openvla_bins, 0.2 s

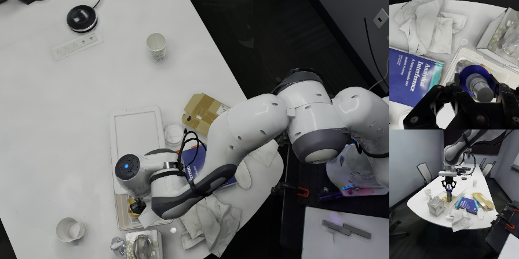R -125 250 1243, 13 46 88, -83 54 -15, 50. Camera 1483, 0 -31 -95

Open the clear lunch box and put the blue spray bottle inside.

129 133 143 128 128 128 29
